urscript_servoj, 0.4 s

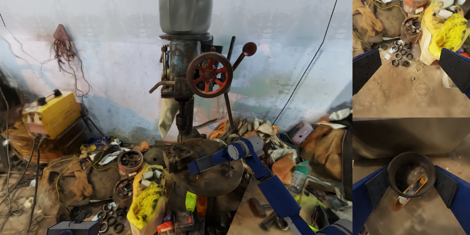R joints -50 91 66 -80 15 77 2, 677 -93 22, 57 26 -78, 42 -91 0, 60. L joints -76 -89 104 -102 18 44 -21, 561 389 -187, 73 1 -69, 1 -100 -1, 86. Torso joints 323. Base. Camera 110 0 583, 88 0 -47, 0 -100 0
servoj([-0.8734, 1.5836, 1.1450, -1.3889, 0.2656, 1.3482, 0.0326]) # right
rq_move(76) # right
servoj([-1.3321, -1.5499, 1.8125, -1.7751, 0.3098, 0.7626, -0.3691]) # left
rq_move(0) # left
set_torso([0.323])
set_base([0.000, 0.000, 0.0000])

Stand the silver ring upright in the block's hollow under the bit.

servoj([-0.8736, 1.5408, 1.1512, -1.5720, 0.2972, 1.5128, 0.0655]) # right
rq_move(200) # right
set_base([0.000, 0.000, 0.0001])
